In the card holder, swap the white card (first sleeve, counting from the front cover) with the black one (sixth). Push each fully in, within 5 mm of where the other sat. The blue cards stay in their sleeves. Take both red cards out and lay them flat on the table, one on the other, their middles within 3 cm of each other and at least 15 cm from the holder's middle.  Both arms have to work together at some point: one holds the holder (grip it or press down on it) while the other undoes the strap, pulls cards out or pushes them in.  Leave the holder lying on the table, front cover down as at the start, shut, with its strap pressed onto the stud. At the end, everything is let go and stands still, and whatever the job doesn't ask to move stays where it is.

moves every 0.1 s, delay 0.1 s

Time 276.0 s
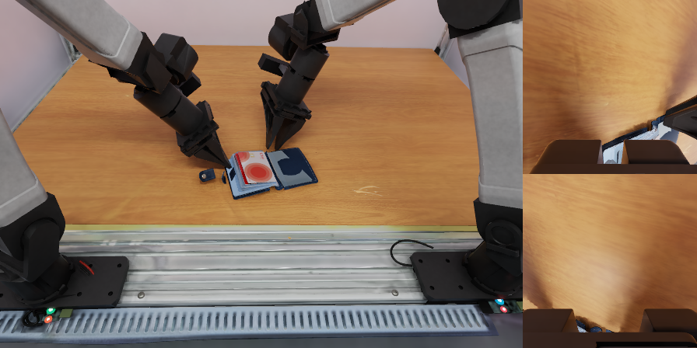C546 R509603371459590486585543530019 L487603359553584512580445524000

R511506505499505497500 L507507511499506502500
R512506506500506497500 L509506515501507502500
R514506508501507496500 L511506519503507502500
R517506511501507495500 L513506522505507502500
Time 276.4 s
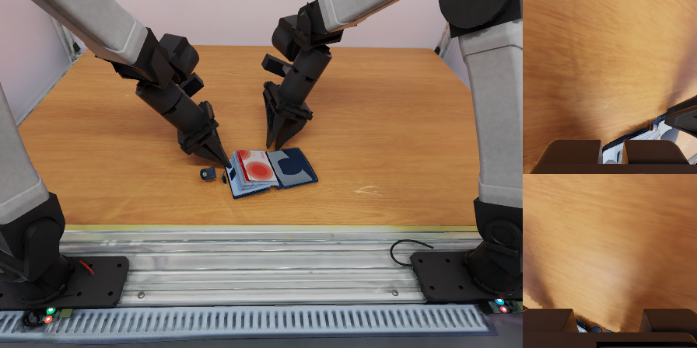C546 R509603371456589485585546526019 L487603359555583504581446523000

R520506513503507494500 L514506526507507502500
R521506515504507494500 L515506530508507502500
R521506516504507493500 L515506532509506503500
R500500500500500500500 L500500500500500500500
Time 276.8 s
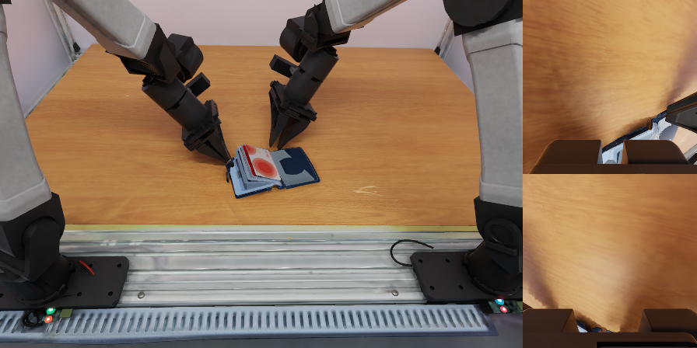C546 R511603372453587485585549519018 L489603360556583498581445520000

R500500500500500500500 L500500500500500500500
L497500495
R502501502 L497501495
R502501501 L497501496
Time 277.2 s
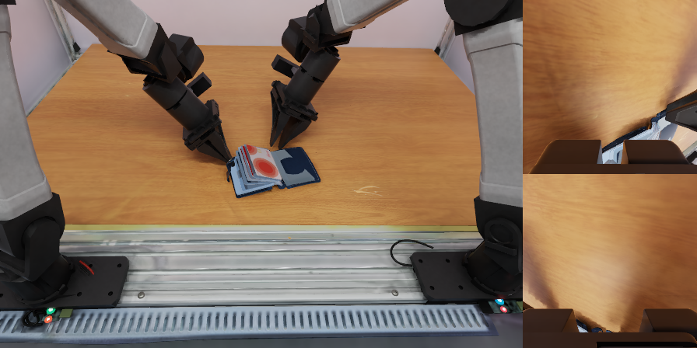C546 R511603372453587485585549518018 L489603360557582497581444519000

R501501501 L497501496
R501501501 L497501497
R502501502 L497501497
R502501502 L498501496
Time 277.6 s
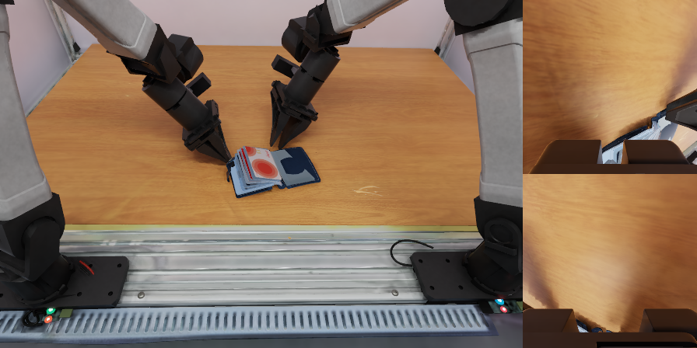C546 R511603372453587485585549518018 L489603360557582498581444519000

R501500501 L498501497
L498501498
hold
hold
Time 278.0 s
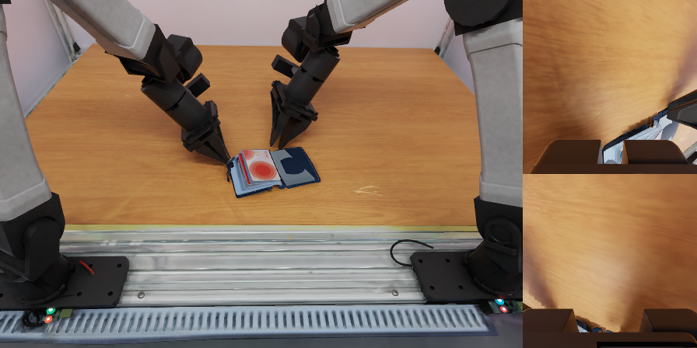C546 R511603372453587485585549518018 L488603360557582498581444520000

hold
hold
R502498501
R503496501
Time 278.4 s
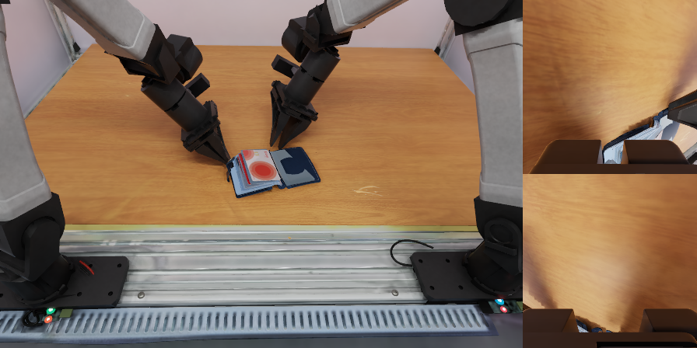C546 R511603372453587485585549518018 L488603360557582498581445520000

R504492501
R506489502
R507485503
R509482504
R505481500504498499500
R501481497506496498500
R499480494507495498500
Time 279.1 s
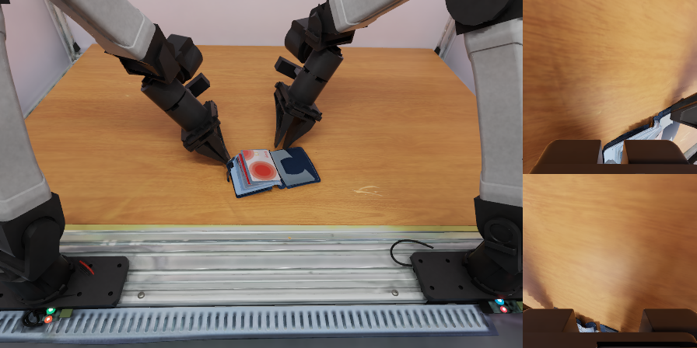C546 R513603371455588483586547518018 L488603360557582498581445520000

R498480496507496500500
R496480494506496500500
R495479492505496501500
R494479491505496501500
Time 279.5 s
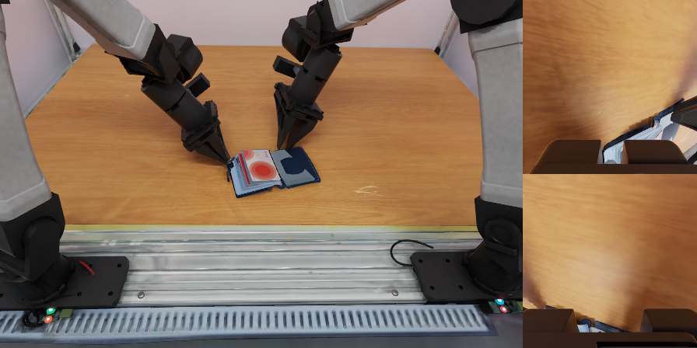C546 R515603370461591486588542523018 L488603360557582498581445520000

R493478489504496502500
R492478489504496502500
R492478492503497503500
R491478495503498504500
